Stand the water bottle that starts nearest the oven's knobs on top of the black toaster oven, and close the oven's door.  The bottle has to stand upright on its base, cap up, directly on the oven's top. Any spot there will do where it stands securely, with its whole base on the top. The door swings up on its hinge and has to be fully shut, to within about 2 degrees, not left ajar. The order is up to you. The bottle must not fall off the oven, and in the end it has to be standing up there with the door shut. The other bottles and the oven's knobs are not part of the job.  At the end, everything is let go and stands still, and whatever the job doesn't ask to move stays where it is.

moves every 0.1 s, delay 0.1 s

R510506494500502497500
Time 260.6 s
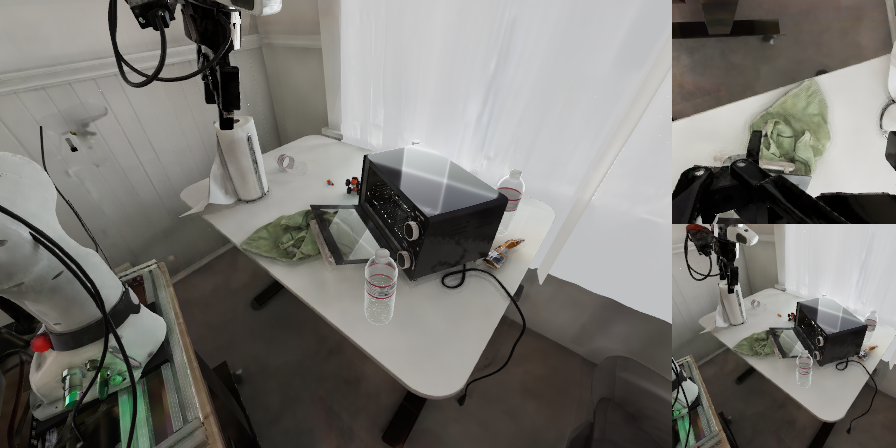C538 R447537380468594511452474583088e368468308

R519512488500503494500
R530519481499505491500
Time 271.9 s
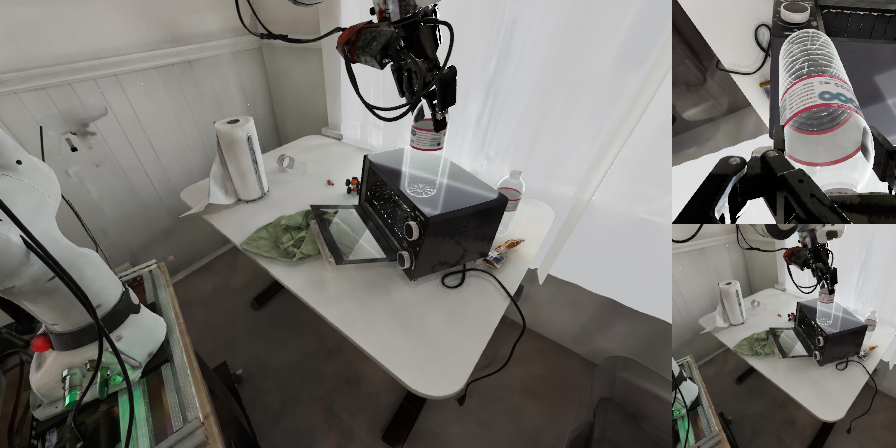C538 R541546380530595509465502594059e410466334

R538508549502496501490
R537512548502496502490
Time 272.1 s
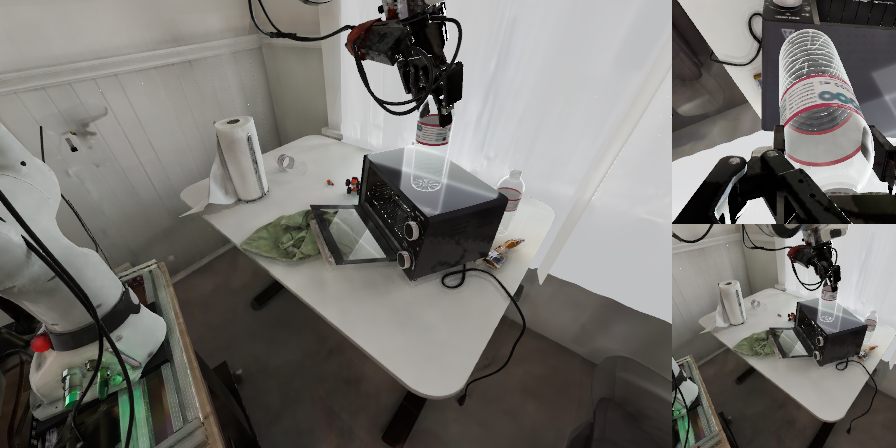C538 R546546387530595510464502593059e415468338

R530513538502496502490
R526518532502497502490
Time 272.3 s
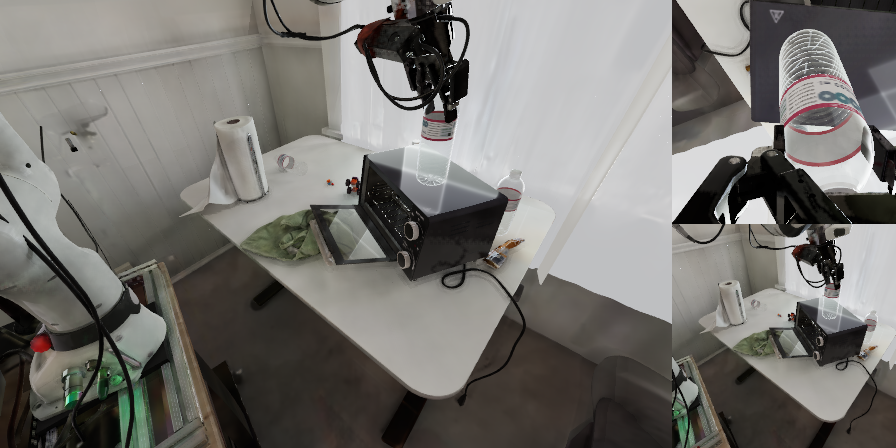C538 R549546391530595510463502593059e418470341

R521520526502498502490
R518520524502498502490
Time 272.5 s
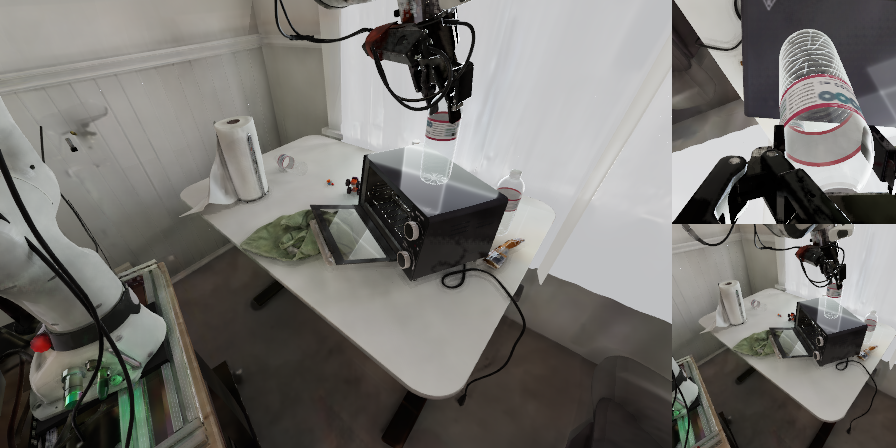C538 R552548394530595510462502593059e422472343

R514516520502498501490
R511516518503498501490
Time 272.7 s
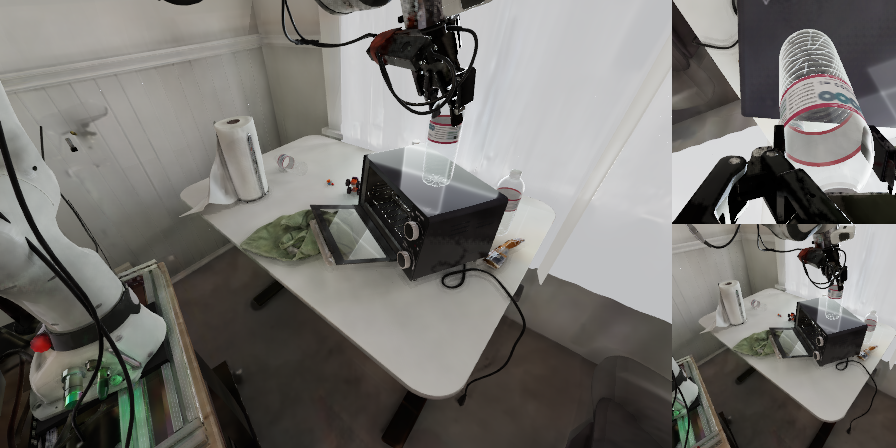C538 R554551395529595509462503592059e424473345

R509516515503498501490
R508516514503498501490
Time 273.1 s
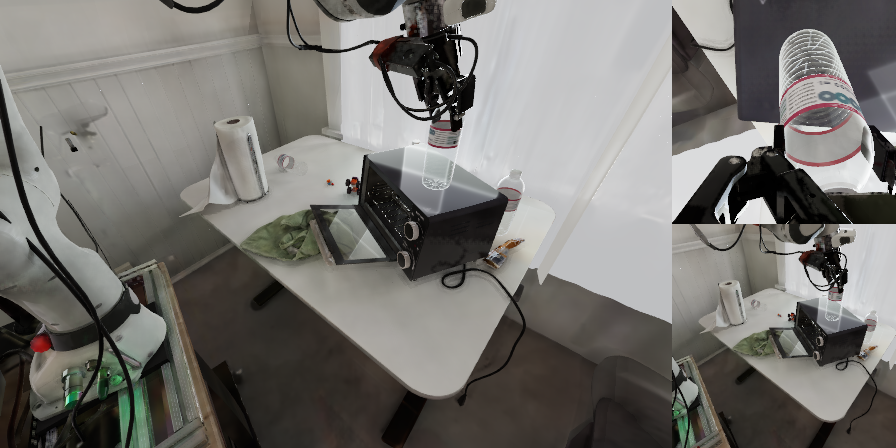C538 R554553396528596509462503592059e425474346

R508516514504498499490
R508516513504498499490
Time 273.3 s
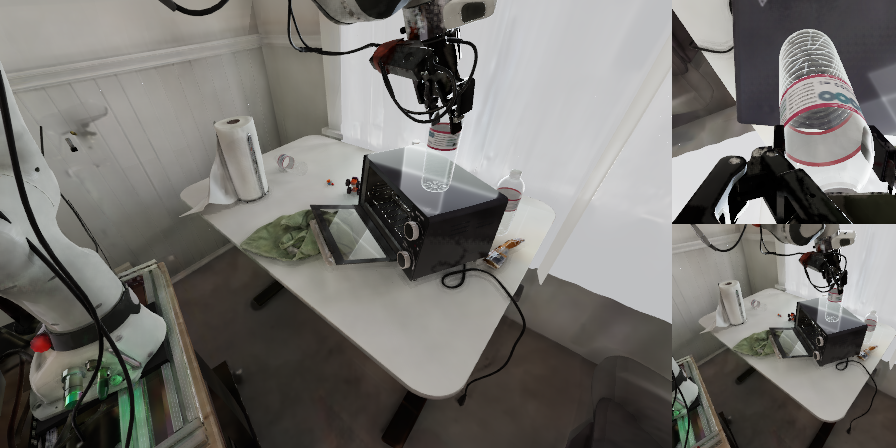C538 R554555396528596509462503592059e426474346

R508514513504499499490
R507512512504498499490
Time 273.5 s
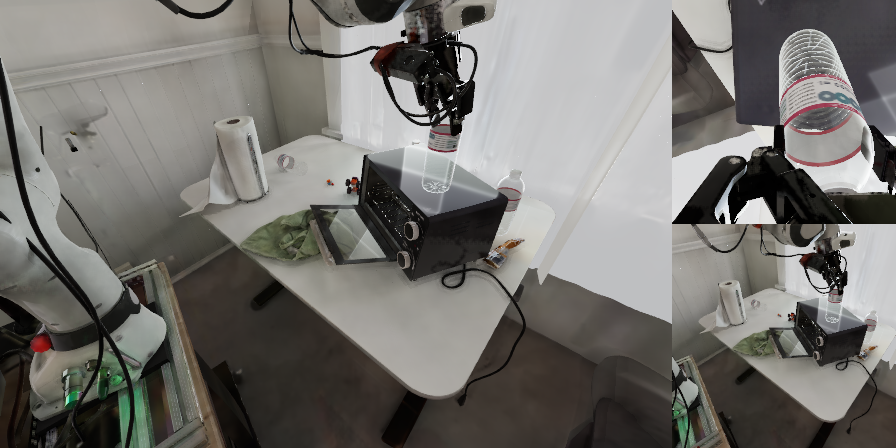C538 R554556397528596509462503592059e426475346

R506510512504498499490
R506509512504498499490
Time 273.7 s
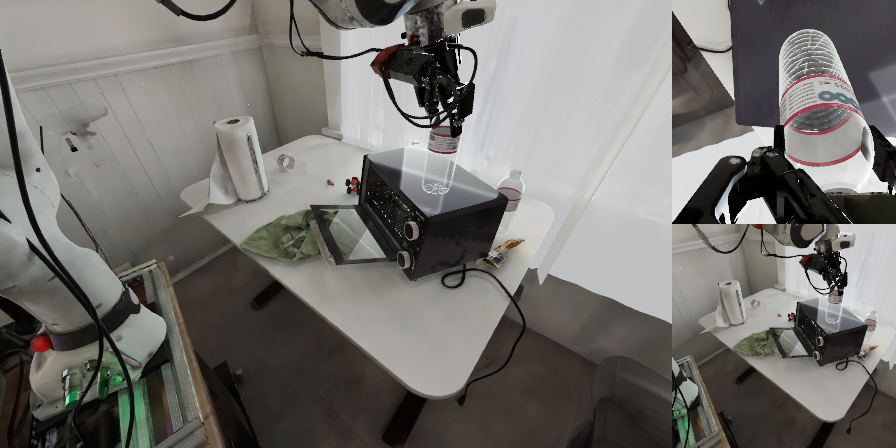C538 R555556397528596509462503592059e427475346

R505509511504498499490
R505509511504498499490
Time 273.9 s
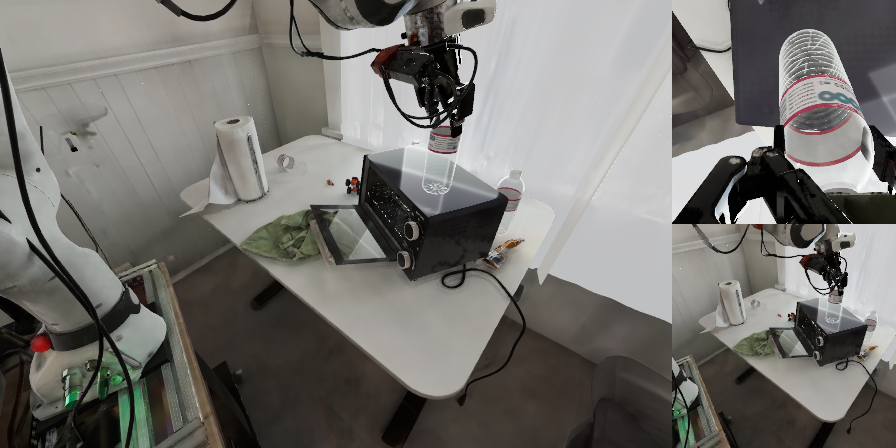C538 R555556397528595510462502592059e427475347

R504508509503498500490
R503507505
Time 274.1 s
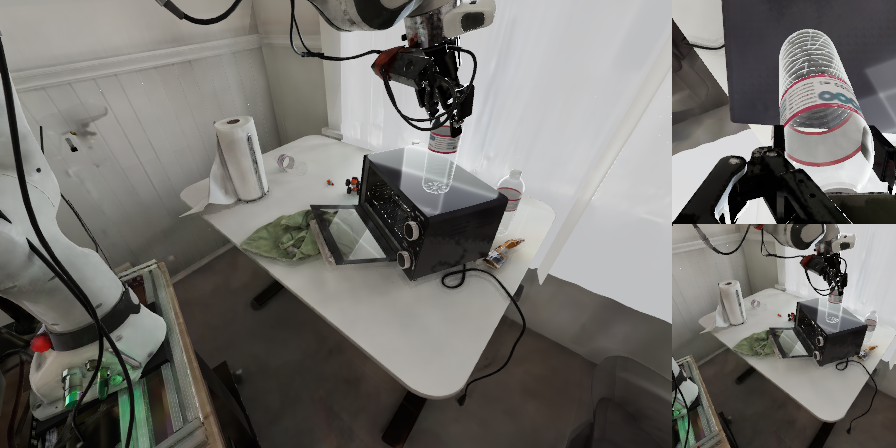C538 R555557399529595511462501592059e427475347

R503503502
R502503500
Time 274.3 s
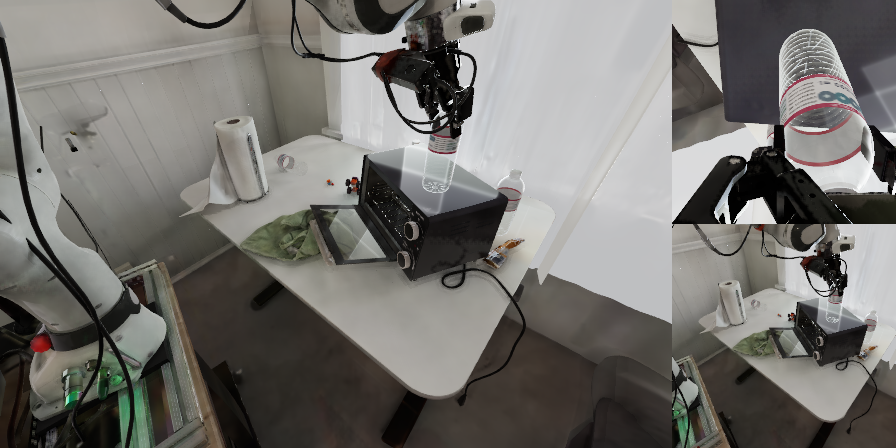C538 R556558399529595512461500592059e427476347

R501503500
R501503500
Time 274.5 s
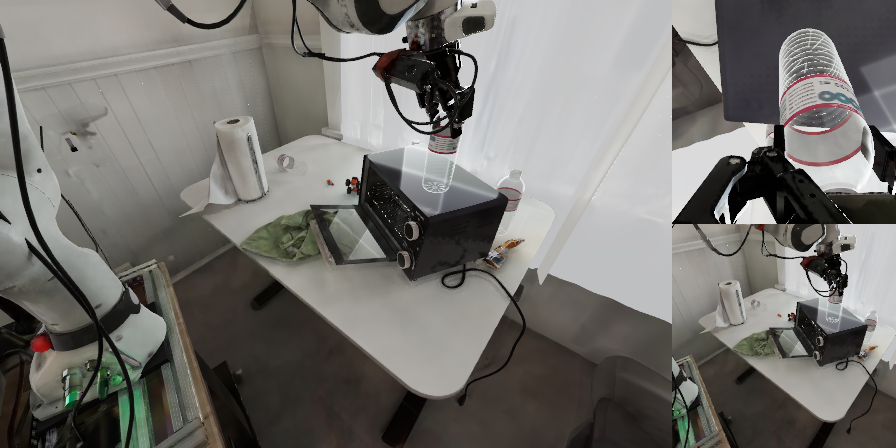C538 R556558399529595513460500592059e428476347

R501503500
R501503500
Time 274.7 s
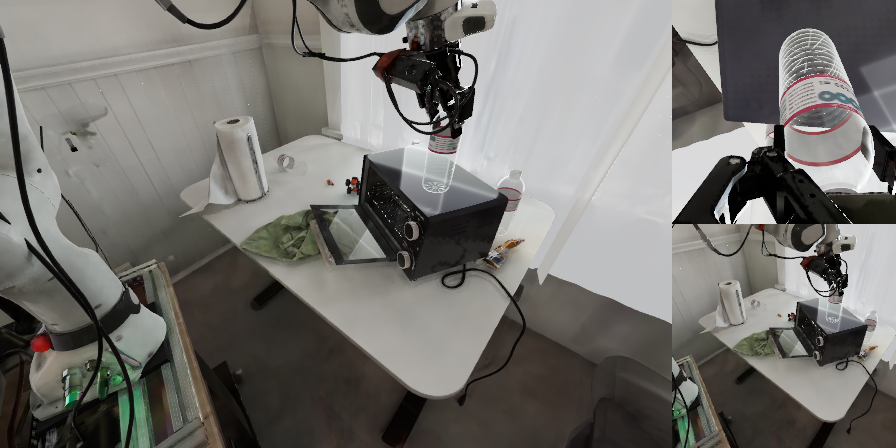C538 R556558399529595513460499592059e428476347

R501503500
R500503500
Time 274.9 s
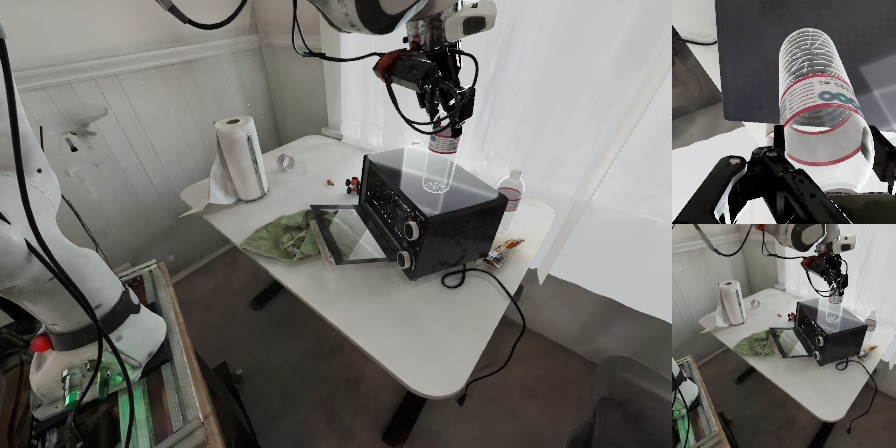C538 R556558400529595513460499592059e428476347

R500503500
R499503499
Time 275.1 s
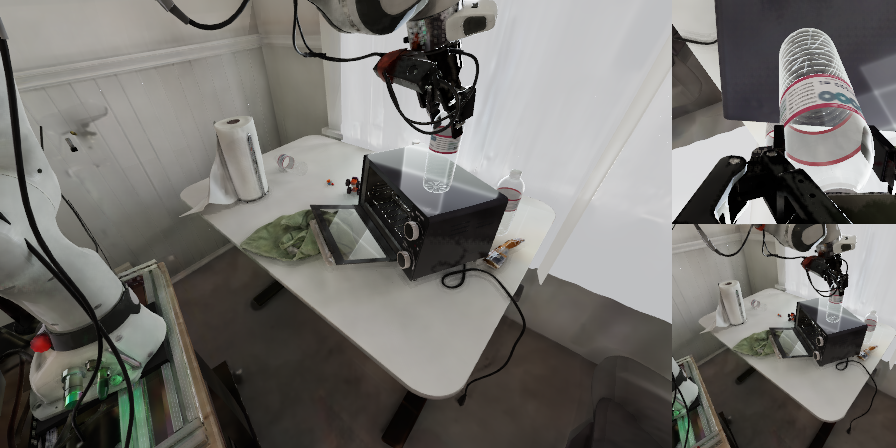C538 R556558400529595513460500592059e428476347

R499503499
R498503499
R498503499
R498503499499500501529
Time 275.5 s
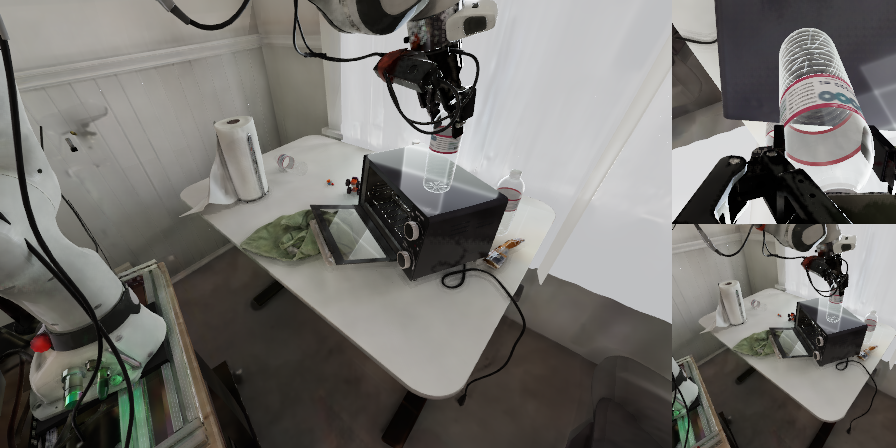C538 R556558400529595513460500592059e428476347

R498503499499500501529
R498503499499500501529
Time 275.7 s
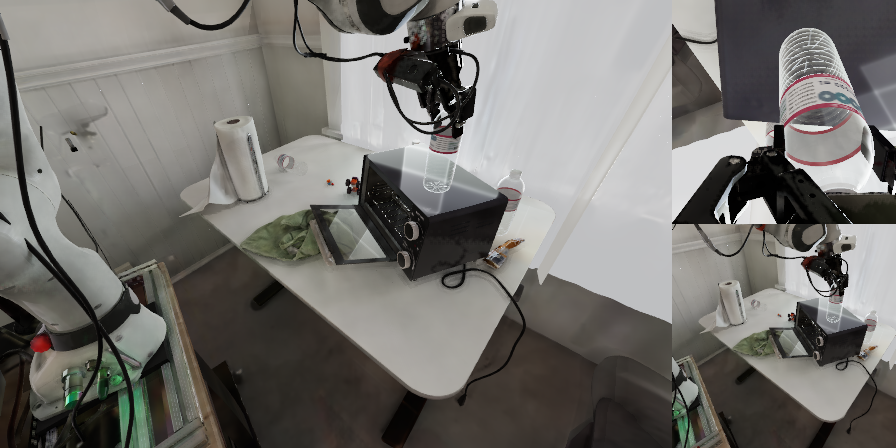C538 R556558400529595513460500592063e428476347

R499500499500500500521
R499495499500500499512
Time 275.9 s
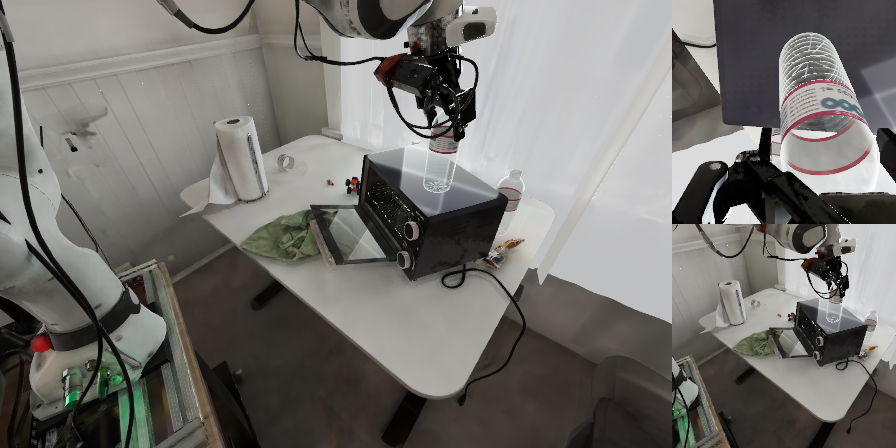C538 R556560400528595512460500592081e429476348

R499492499
R499492499
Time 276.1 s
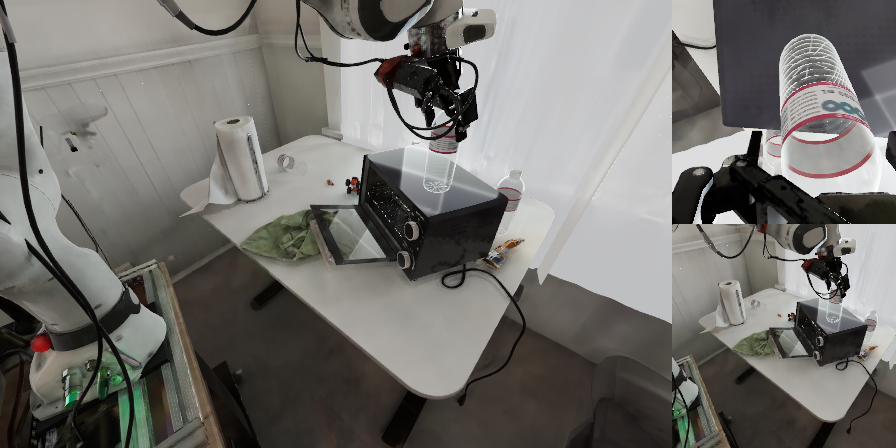C538 R556560400528595512460500592088e429477348

R498494499
R497495499
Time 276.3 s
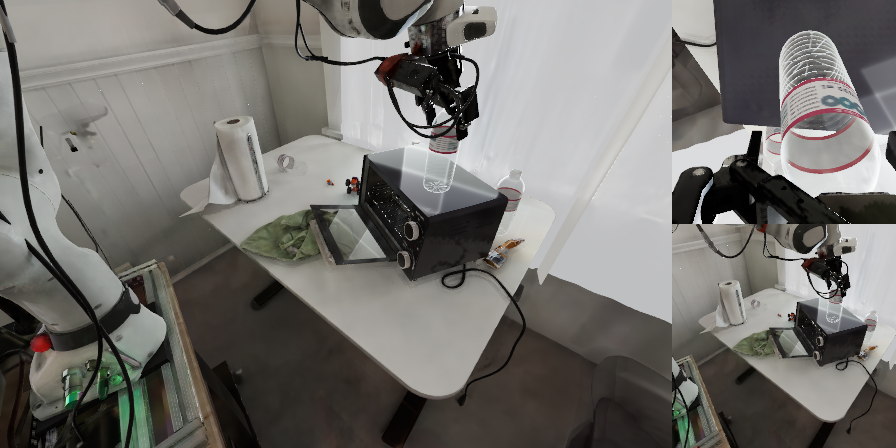C538 R557559400528595513460500592088e429476348

R497497499
R497499498
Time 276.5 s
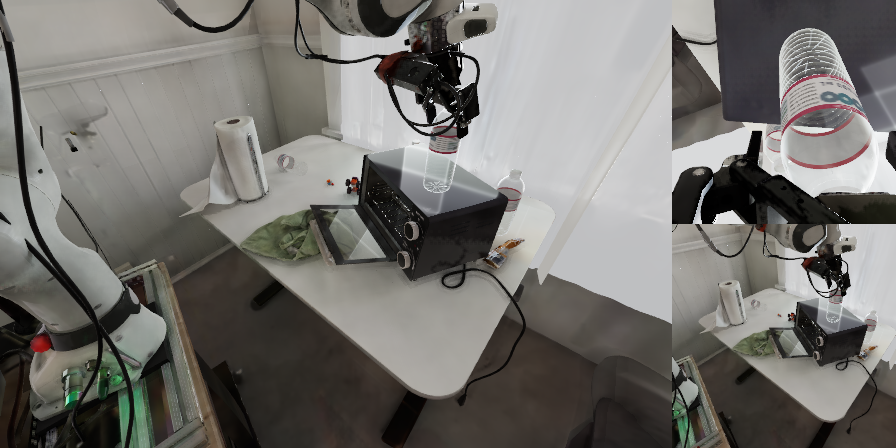C538 R557558400529595513460500592088e429476347

R497501498
R497502498
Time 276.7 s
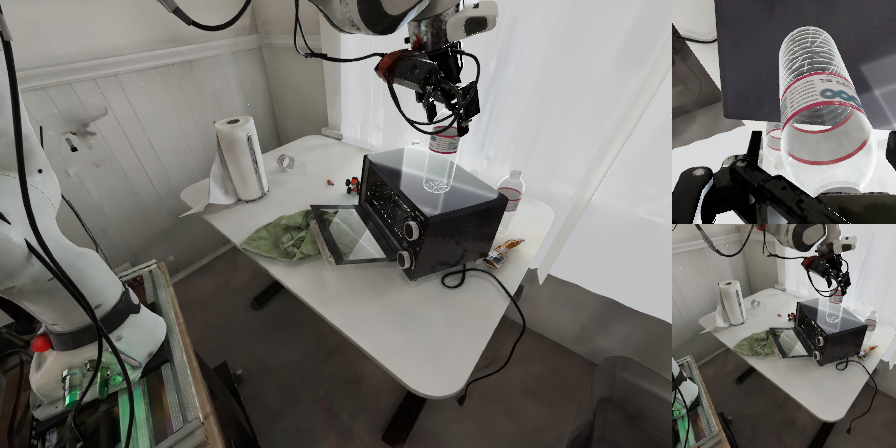C538 R557558400529595513460500592088e428476347

R486495494
R475487489
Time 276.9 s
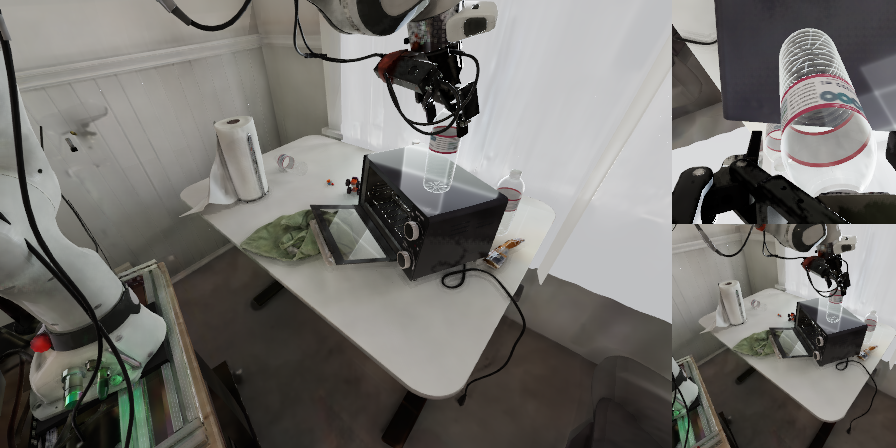C538 R556558399528595513460500592088e428476347

R465480485
R457475482
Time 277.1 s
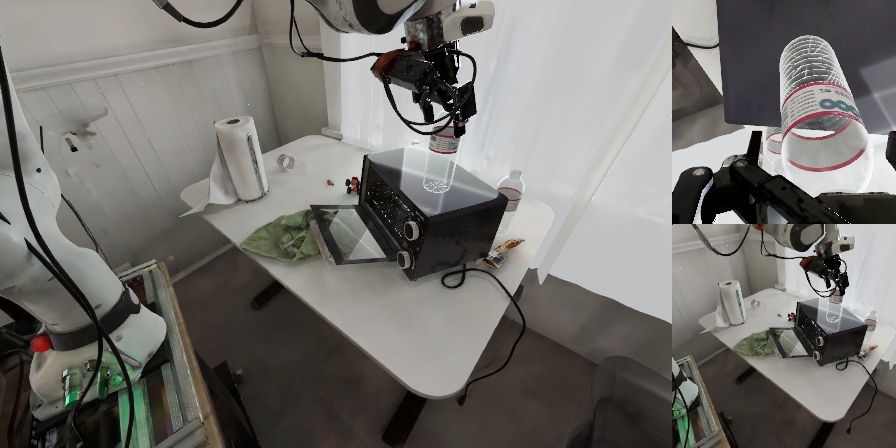C538 R553556398528595513460500592088e425474345

R460478483
R458488478502501502500
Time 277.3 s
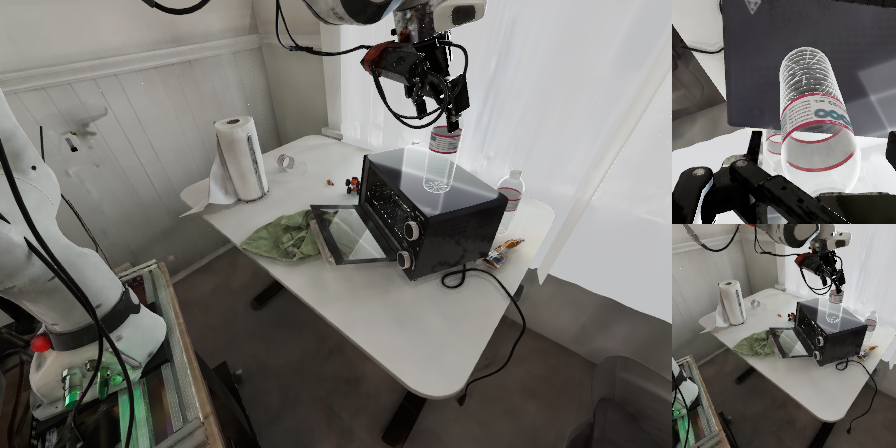C538 R549553396529595513459500591088e421471343

R458498474504501503500
R459505472506501504500
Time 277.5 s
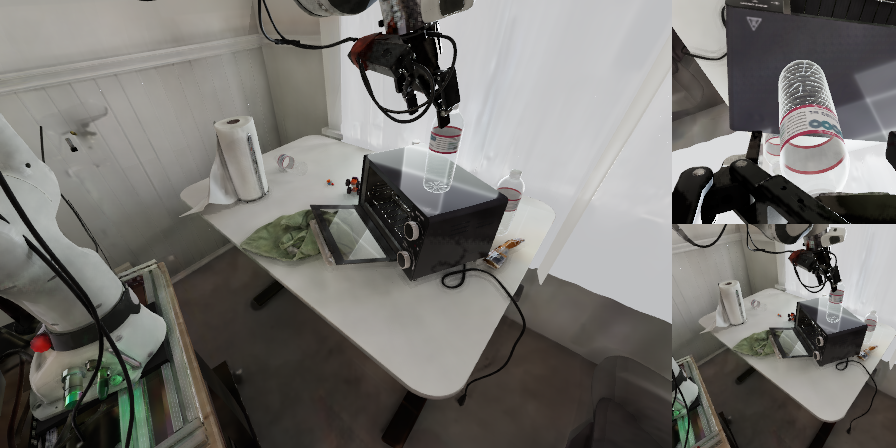C538 R542551392528595514459499591088e415468339

R459511471508500504500
R461514472509500504500
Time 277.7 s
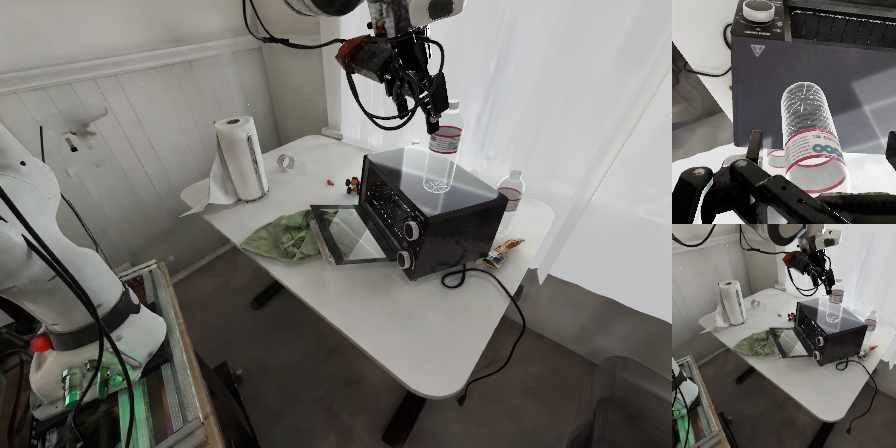C538 R536552388525596516460495591088e410466335

R462516471510499503500
R474511480508499501500
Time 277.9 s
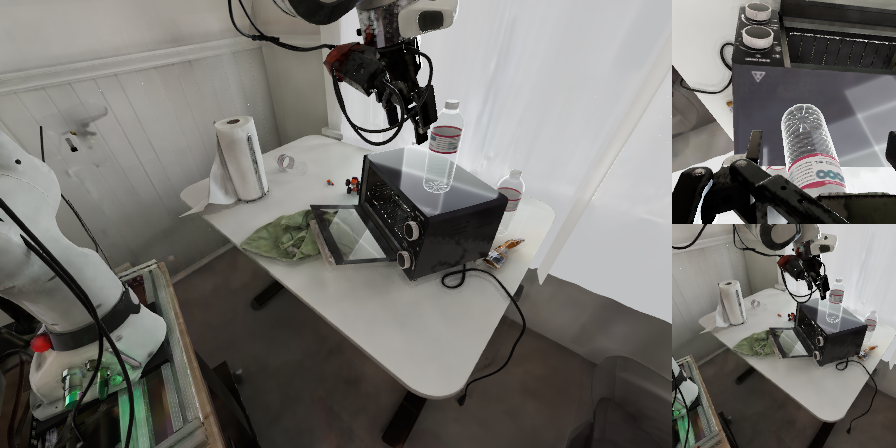C538 R531554385522596518460492591088e407465333

R476513480508499501460
R476516480509499501460
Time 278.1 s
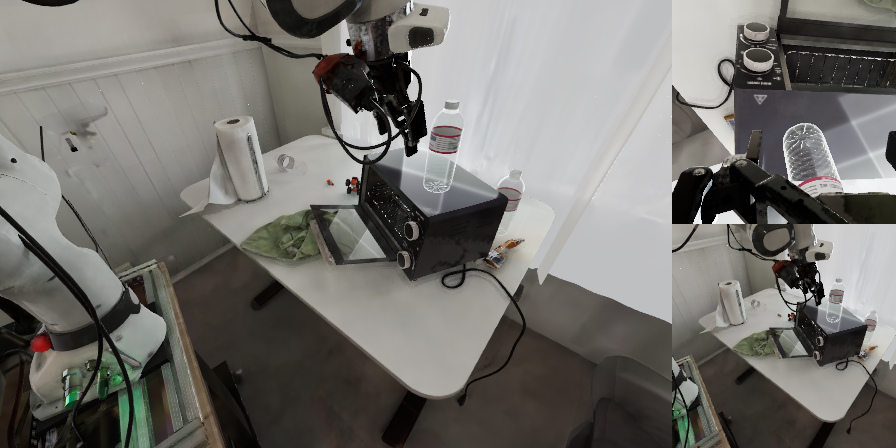C538 R527557381520596521459488591087e404464330

R474521478510499502460
R482516482508500501460
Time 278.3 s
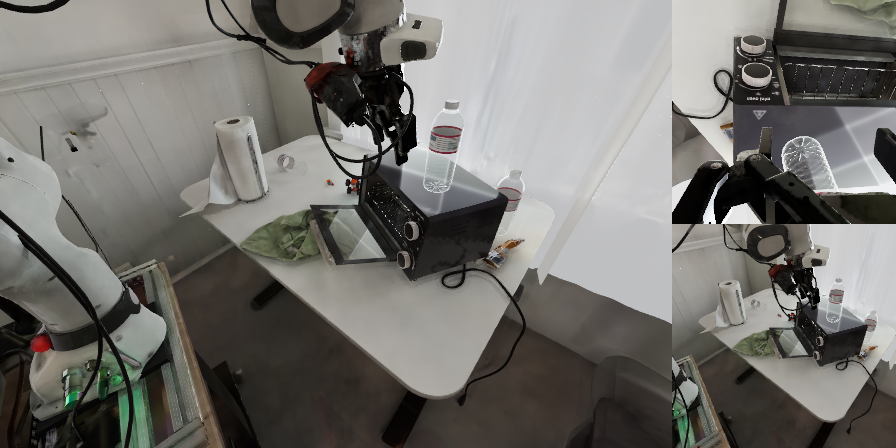C538 R521561378518595526459483590066e401464328

R483518481508500501460
R483521482509500501460
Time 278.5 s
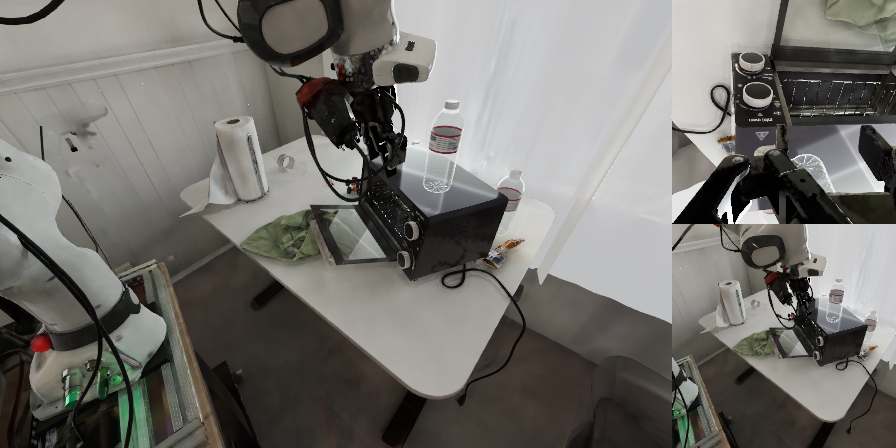C538 R519563375516595528459480589051e399463326

R481526480511500502460
R488519484508500501464
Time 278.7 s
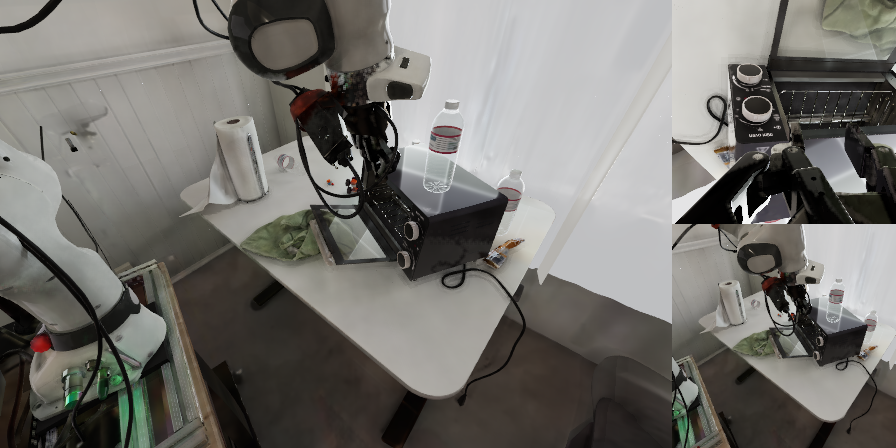C538 R514568372513593533459475588027e398463325

R490522483508500501473
R491524484509500501483
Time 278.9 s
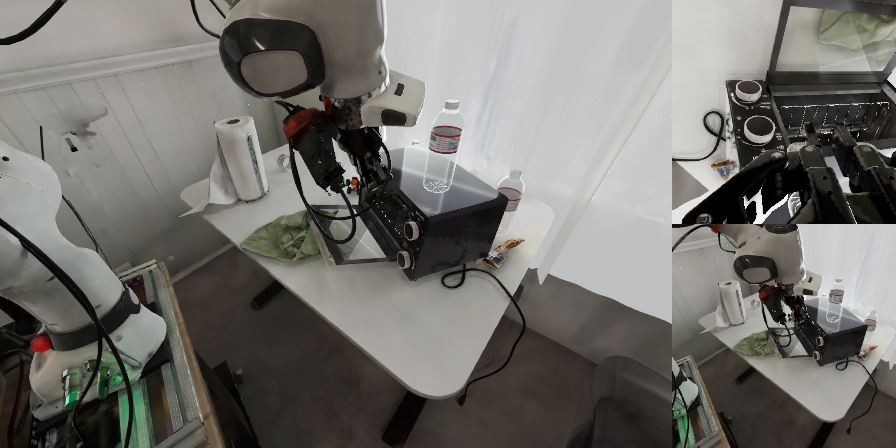C538 R512572369511593536459471587008e398463324

R490530483510500501492
R495524486507501500500
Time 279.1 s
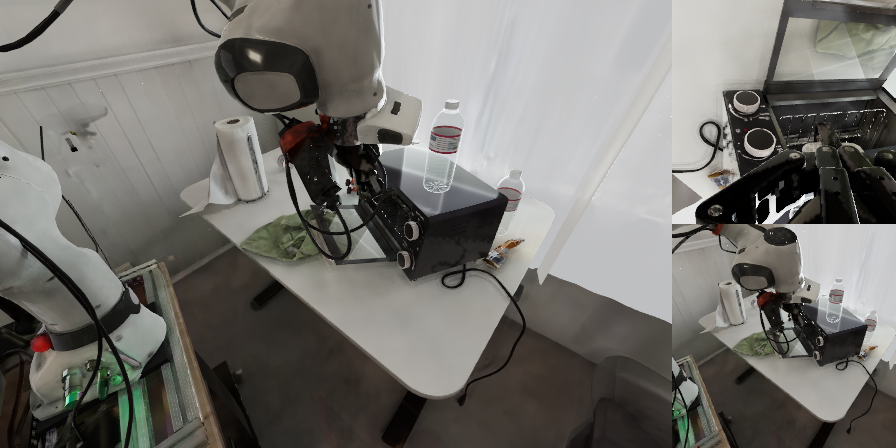C538 R509576367509591541459466585000e398463323

R498525487506501500500
R501524490505501500500
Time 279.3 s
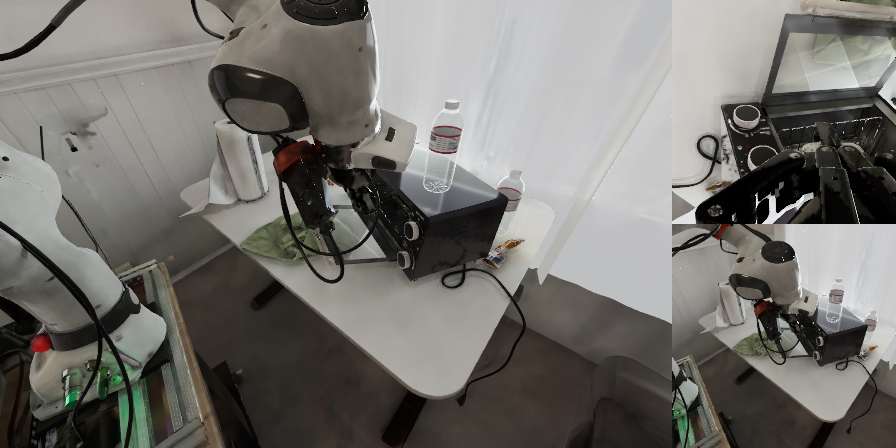C538 R506580365508589544459462583000e398463323

R503526490505501500500
R504525490504501501500
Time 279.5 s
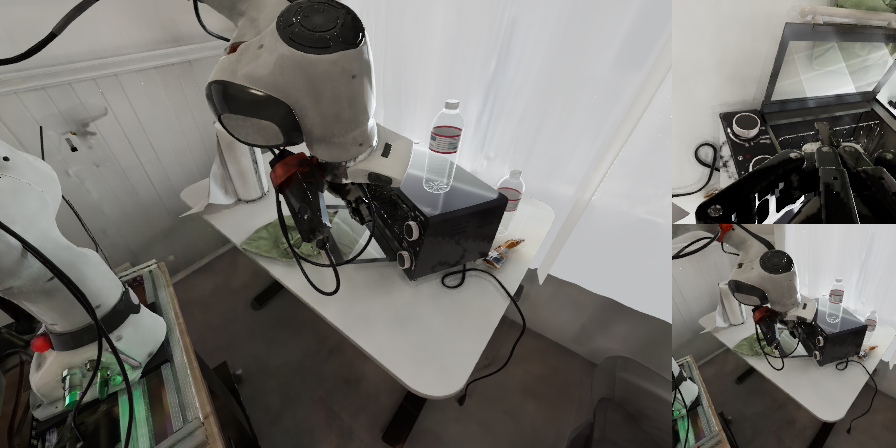C538 R505583363507588547459459582000e399464323

R506522491503501501500
R508515494
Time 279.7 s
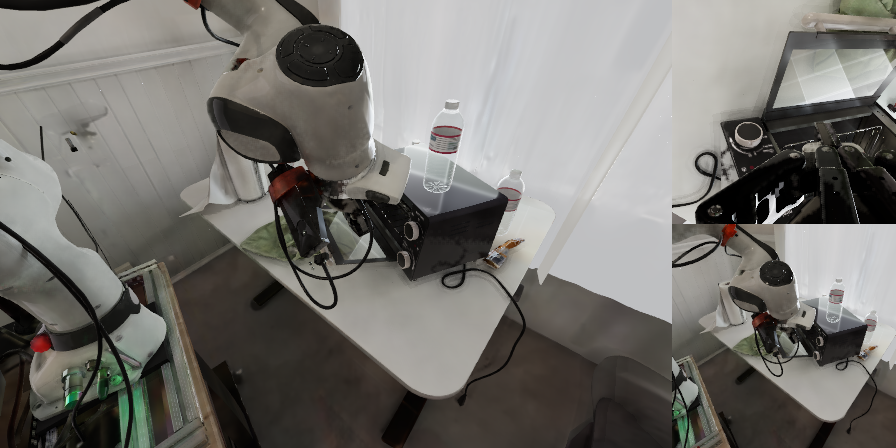C538 R504586362506587548460458581000e401464323

R508512495
R508510496502501500500
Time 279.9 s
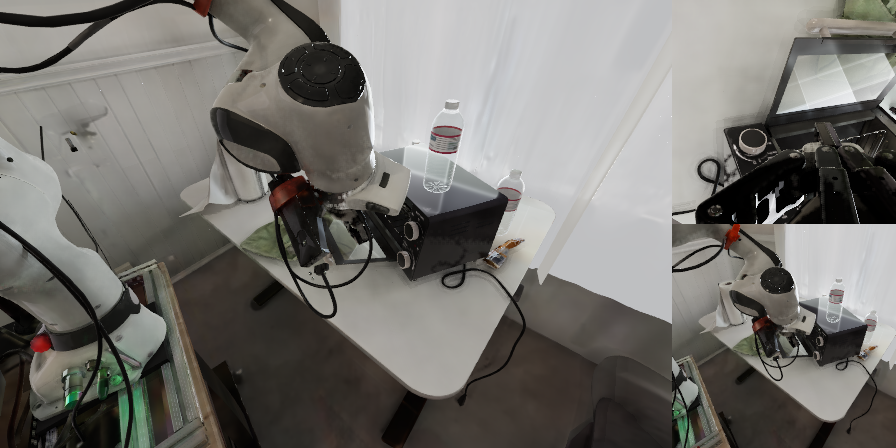C538 R503588361505587549460457581000e402464324

R508509496
R507510496503501500500
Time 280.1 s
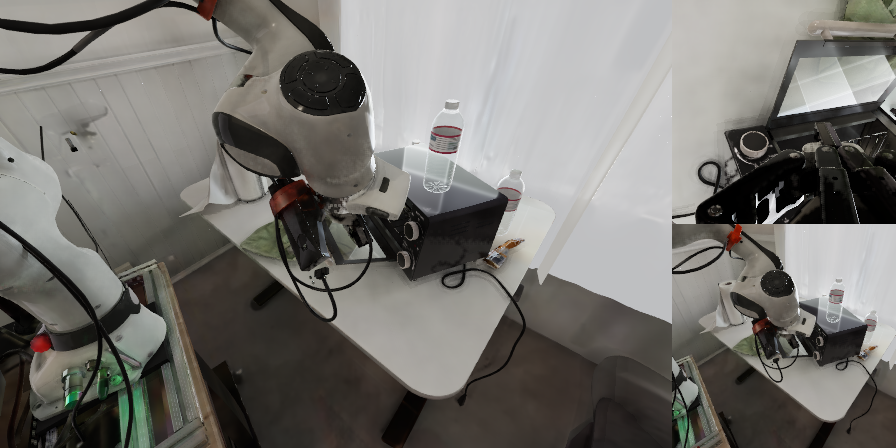C538 R503590361505587549460457581000e403464325

R507510496
R506510495
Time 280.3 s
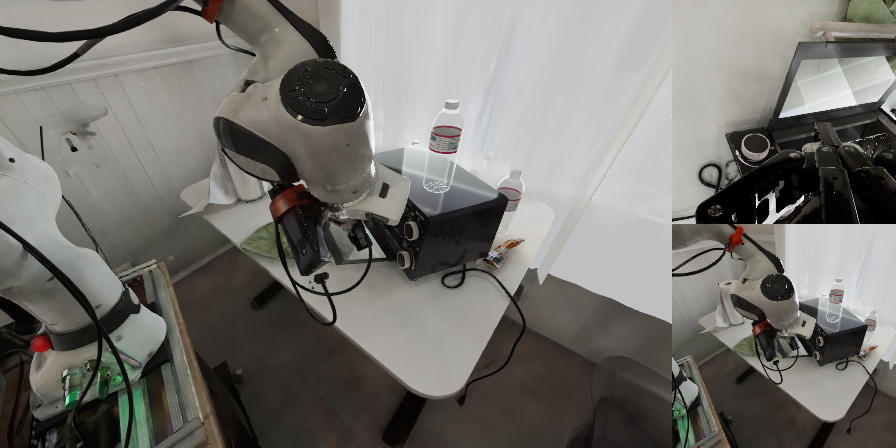C538 R503591360505586550460456580000e404464325

R507508496
R508505497
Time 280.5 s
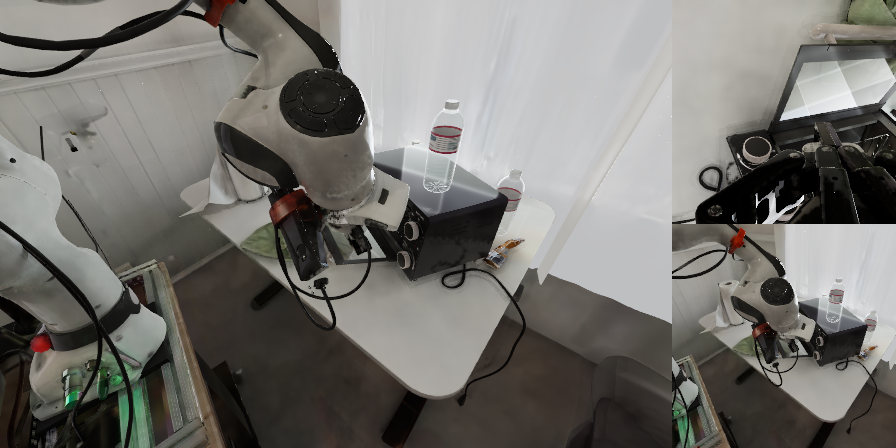C538 R503592360505586550460455580000e405464325

R508502498
R509501499
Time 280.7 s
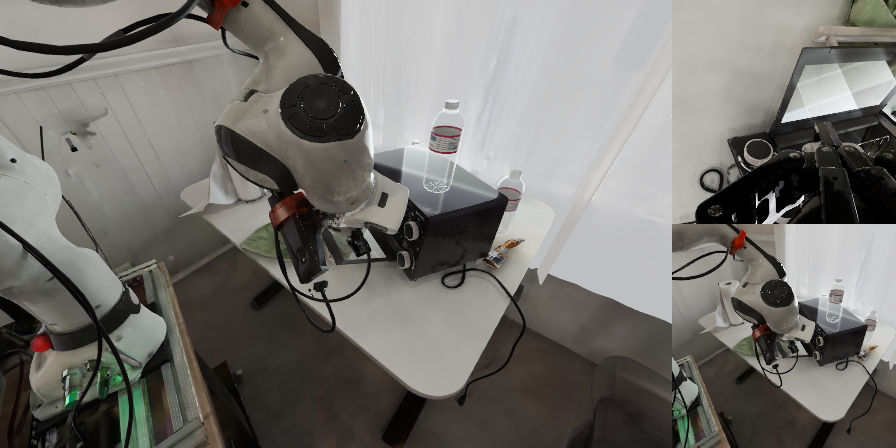C538 R502593360505586550460455580000e405464325

R509501499
R509501499
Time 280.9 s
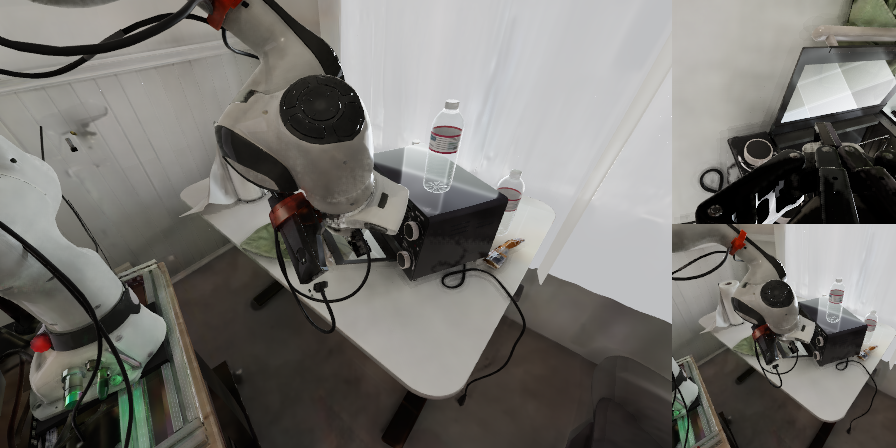C538 R503593360505586551461455580000e405465325

R508501499
R506500500
